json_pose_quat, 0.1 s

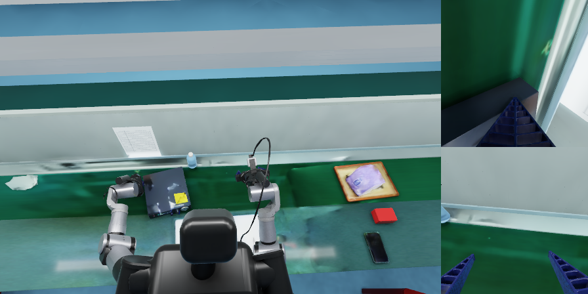R 533 -225 218, 79 11 -60, 15 -99 1, 103. L 567 366 56, 56 -1 -83, 82 17 55, 0. Camera -139 -49 1429, 56 -2 -83, -5 -100 0
{"right": {"position": [0.533, -0.225, 0.218], "rotation": [0.027, -0.891, -0.069, -0.447], "gripper": 0.103}, "left": {"position": [0.567, 0.366, 0.056], "rotation": [0.229, 0.618, 0.729, 0.185], "gripper": 0.000}}

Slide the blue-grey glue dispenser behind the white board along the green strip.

{"left": {"position": [0.568, 0.367, 0.060], "rotation": [0.237, 0.617, 0.728, 0.183]}}
